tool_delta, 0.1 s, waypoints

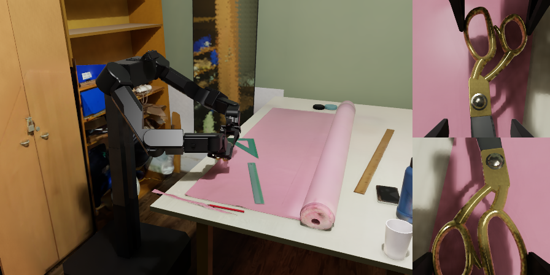R 76 721 1698, 17 77 62, 97 0 -26, 68. L 114 694 1800, -14 76 -64, -98 -1 21, 45. Camera 796, 0 34 94, 100 0 0

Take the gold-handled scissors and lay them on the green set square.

R500500500499501500459 L501498510501499499499
